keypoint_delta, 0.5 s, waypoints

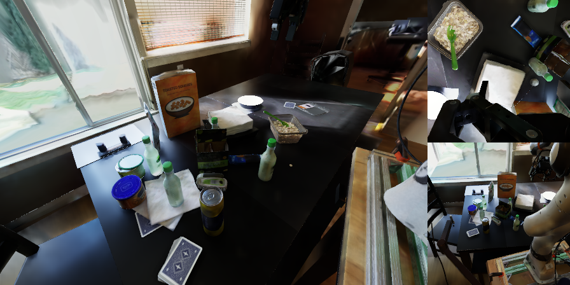R 204 58 580, -12 99 -1, -73 -10 -67, 84. Camera 467, -2 60 80, 100 4 0

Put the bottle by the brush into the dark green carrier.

R489530463492497477518504525
